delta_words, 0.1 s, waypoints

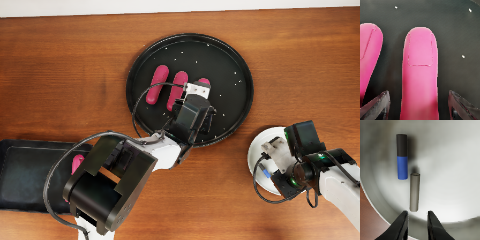R 233 877 188, -5 99 12, 82 -2 57, 18. L 17 890 398, 20 65 74, 97 0 -26, 55. Camera 925, -3 93 37, 100 3 0

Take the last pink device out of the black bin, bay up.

R right 0 tipaway 0 open 1 L right 6 up 36 away 8 cw 1 open 1
